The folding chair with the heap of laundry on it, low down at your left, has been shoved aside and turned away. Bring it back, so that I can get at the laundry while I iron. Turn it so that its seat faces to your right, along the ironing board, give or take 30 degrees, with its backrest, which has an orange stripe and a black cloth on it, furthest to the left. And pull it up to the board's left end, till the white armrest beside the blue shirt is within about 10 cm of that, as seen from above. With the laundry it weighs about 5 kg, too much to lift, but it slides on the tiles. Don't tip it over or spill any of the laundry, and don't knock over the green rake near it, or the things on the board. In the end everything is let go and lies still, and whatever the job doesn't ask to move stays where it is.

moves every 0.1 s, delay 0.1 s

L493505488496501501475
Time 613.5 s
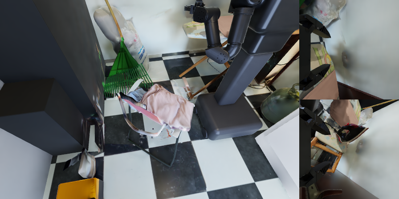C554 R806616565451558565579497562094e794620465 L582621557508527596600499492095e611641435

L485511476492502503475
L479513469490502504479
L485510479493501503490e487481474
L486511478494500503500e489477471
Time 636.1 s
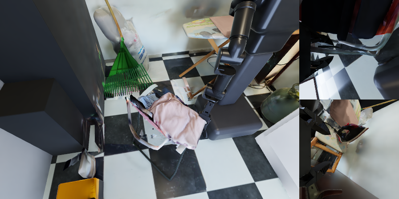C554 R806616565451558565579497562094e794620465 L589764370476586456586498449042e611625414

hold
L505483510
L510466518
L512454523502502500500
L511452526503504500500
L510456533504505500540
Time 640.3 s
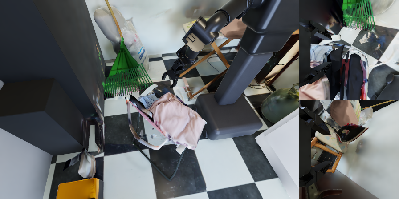C554 R806616565451558565579497562094e794620465 L530729457462592494560520422084e568598424

L481501511
L485501508501501500500
L487502508
L486501507501501500500
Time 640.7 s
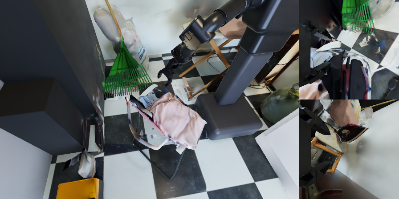C554 R806616565451558565579497562094e794620465 L521729462461592497558522421084e566599427

L490502506
L492502503
L494502503501500499500
L496502502
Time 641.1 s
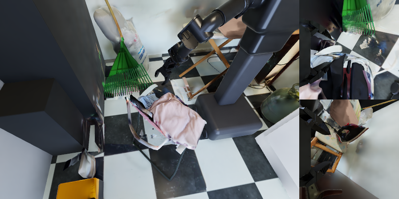C554 R806616565451558565579497562094e794620465 L516729465461592499556523421084e565599430

L496502501
L496501503500501499500
L497502501
L498502500
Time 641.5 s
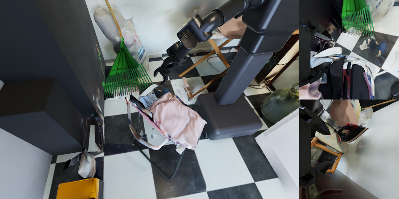C554 R806616565451558565579497562094e794620465 L514729467461592500555524420084e564600431

L501502499
L503502498
L503502497
L503502497
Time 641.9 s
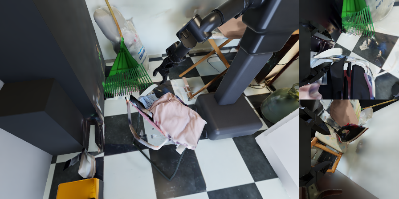C554 R806616565451558565579497562094e794620465 L513729467461592500555523420084e564600431

L503502497
L502501498
L502501499
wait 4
L492511495501499500500
L484523491502498499500
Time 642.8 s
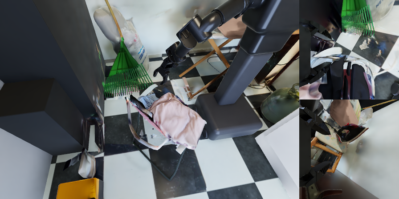C554 R806616565451558565579497562094e794620465 L513731467462593500556523420084e564601432

L484519491
L485519496501499500500
L487522498501499499500
L487522496
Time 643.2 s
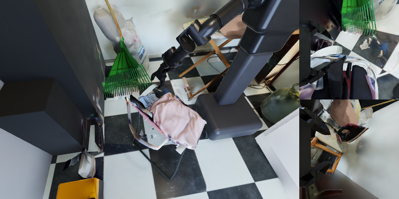C554 R806616565451558565579497562094e794620465 L508739464464593501558523422084e566608435

L491512499
L493510500
L494511501
L494511500
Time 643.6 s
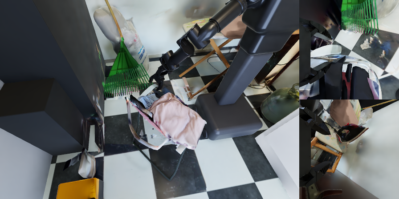C554 R806616565451558565579497562094e794620465 L505745463464593501559523422084e568615439

L494509501
L495507500
L496506500
L496505500
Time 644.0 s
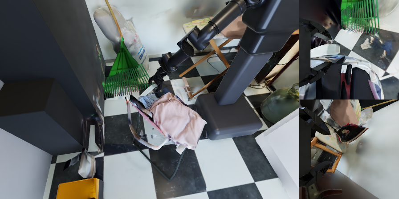C554 R806616565451558565579497562094e794620465 L504749463464593500559523422084e570620443

L496505500
L496506500
L497504500
L498501501500500500460
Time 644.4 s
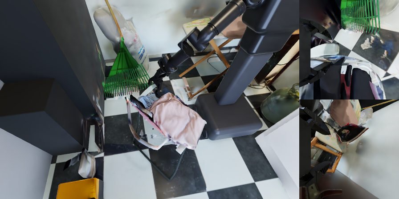C554 R806616565451558565579497562094e794620465 L503751463464593500559523422084e571623446

L499499501500500500460
L499499500500500500460
L499499500500500500460
L499500498500500500460
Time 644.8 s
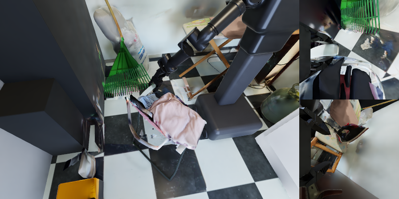C554 R806616565451558565579497562094e794620465 L502751463464593501559523422049e571623447

L500500498500500500460
L499500498500500500460
hold
hold
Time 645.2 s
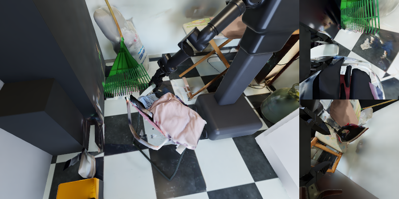C554 R806616565451558565579497562094e794620465 L502751463465594501559523422049e571623447

hold
hold
L500499500
L501498502
L501498503500502500490
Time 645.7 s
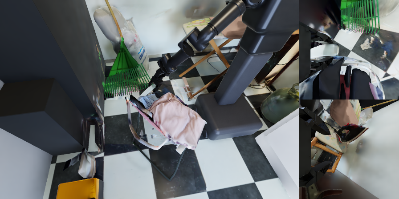C554 R806616565451558565579497562094e794620465 L502751463464593501559523423049e571623447

L501498505
L501497506500503500490
L501497508500503500490
L500496509500503500490
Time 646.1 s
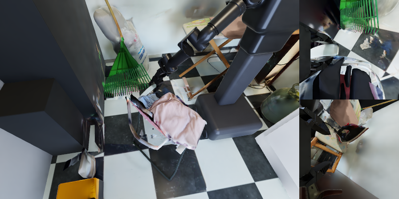C554 R806616565451558565579497562094e794620465 L504751464465594501558523422049e571622446

L499496510500503500490
L498495511500504500490
L497495511500504500490
L497495512500504501490
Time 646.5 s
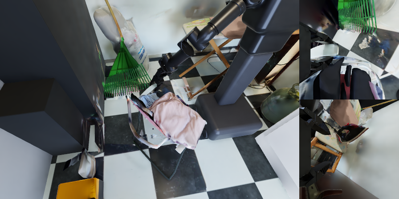C554 R806616565451558565579497562094e794620465 L505751466466594502556522420049e571622445

L496495512500504501490
L496494514501504501490
L496494515501505501490
L496494516501505501490
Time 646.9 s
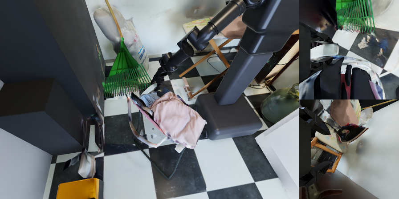C554 R806616565451558565579497562094e794620465 L507751467467594502554521418050e570621445

L495494517501505501490
L495494518501505501490
L496494520501505501490
L496494521501505501490
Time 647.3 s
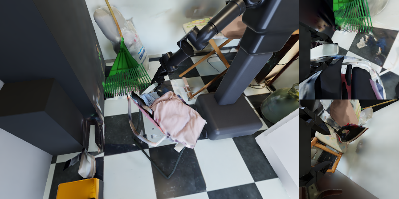C554 R806616565451558565579497562094e794620465 L508751469468595503551520416051e570621446

L496494522502506501490
L496494523502506501490
L496493524502505501490
L497493525503505501490
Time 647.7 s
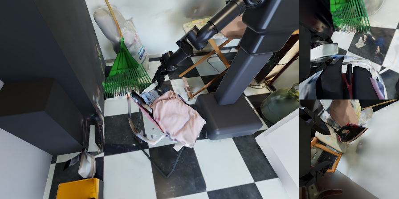C554 R806616565451558565579497562094e794620465 L509751471469595503547518414052e569621446

L497493525503505501490
L496493524503505501490
L496493525503505501490
L496493525503504501490
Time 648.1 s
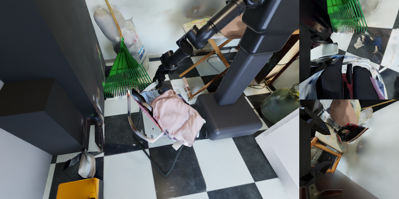C554 R806616565451558565579497562094e794620465 L511751474470595504544518412052e569620447

L497493526503504501490
L497493526503504501490
L497493527503504501490
L498493527504504501490
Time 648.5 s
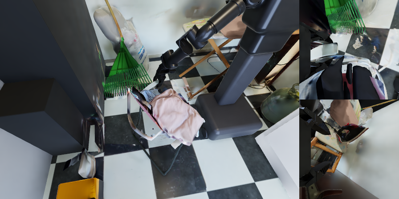C554 R806616565451558565579497562094e794620465 L512751478470595505541518411052e569620447

L498493527504504500490
L498493527504504500490
L498493527504504501490
L499493527504503501490
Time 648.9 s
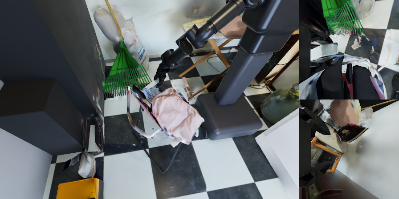C554 R806616565451558565579497562094e794620465 L513751481471596507538518409052e568620448

L499493527504503500490
L500493528504504500490
L500493528504504500490
L500493528504504501490
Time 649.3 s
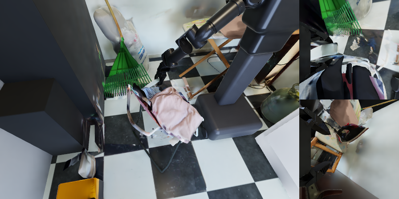C554 R806616565451558565579497562094e794620465 L515751484472596508536518409053e568620448

L500493528504504501490
L501493528504503500490
L501493528503503500490
L501493528504504500490
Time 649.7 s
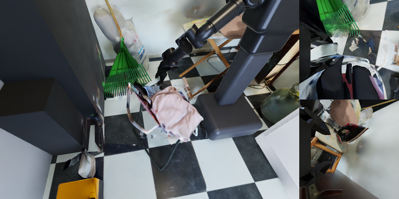C554 R806616565451558565579497562094e794620465 L517751487473596509534518408053e568621449

L501493528504504500490
L501493527504503500490
L502493528504504500490
L502493528504504500490
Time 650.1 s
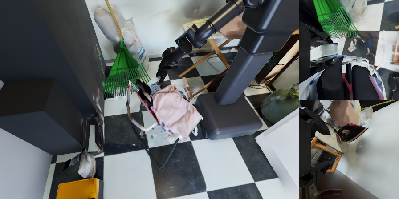C554 R806616565451558565579497562094e794620465 L518751490474596510532518407053e568621450

L503493528504504500490
L503493528504504500490
L503493528504503500490
L503493527504503500490
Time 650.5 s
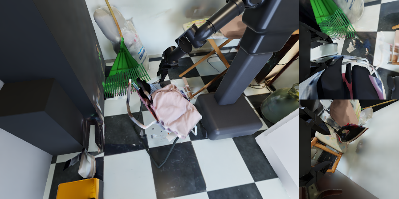C554 R806616565451558565579497562094e794620465 L520751494475596511529518406053e568621451

L503493528504503500490
L503493527504503500490
L503493528504504499490
L503493528504504499490
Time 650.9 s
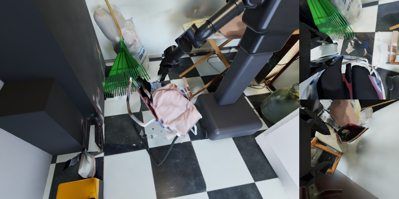C554 R806616565451558565579497562094e794620465 L522751497476596512527518406053e568621451

L503493527504503500490
L501493523504502500490
L501493523504502500490
L501493523504503500490
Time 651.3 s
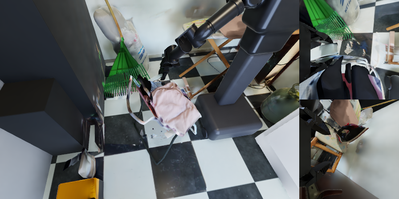C554 R806616565451558565579497562094e794620465 L524751500478597513525519405053e568621452

L502493524504503500490
L503493525504503500490
L504493525504503500490
L502493524504502500490
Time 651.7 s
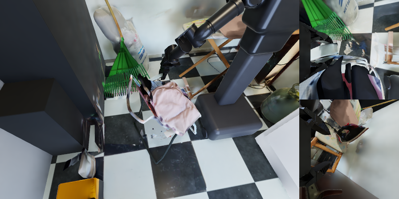C554 R806616565451558565579497562094e794620465 L525751501478597514524519405053e568621452

L500493522504502500490
L499493520504502500490
L499493519504501500490
L498493518504501500490
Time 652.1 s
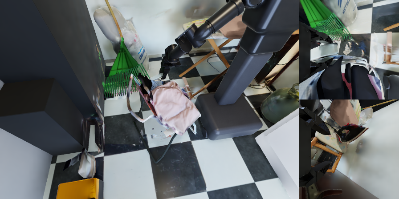C554 R806616565451558565579497562094e794620465 L526751503479597514523519404053e568622453

L498493518504501501490
L498493518504501501490
L498493517503501500490
L497494514
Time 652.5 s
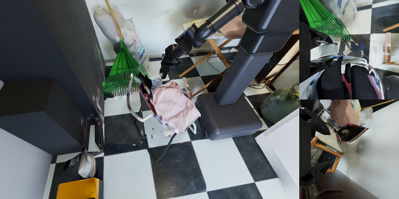C554 R806616565451558565579497562094e794620465 L526751504479597515522520405053e568622453

L496494513
L495494510
L494495508
L494495508
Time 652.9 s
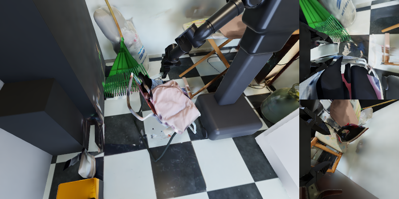C554 R806616565451558565579497562094e794620465 L527751505480597516522520405053e568622453

L494495507
L494495507
L494495507
L494495507
L494495507
L494495507
L494495507
L494495507
L495495509
L496495511502501501490
L498495513
L499495514502502501490
L500495515502503501490
L501495516502503501490
L502495517501503500490
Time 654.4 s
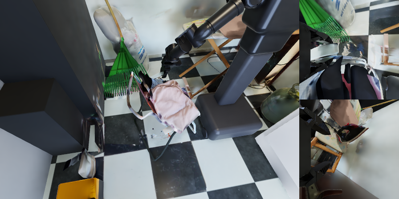C554 R806616565451558565579497562094e794620465 L528751507480597517520521404053e568622454

L502495517501503500490
L501495516502503500490
L500495514
L501495515501503501490
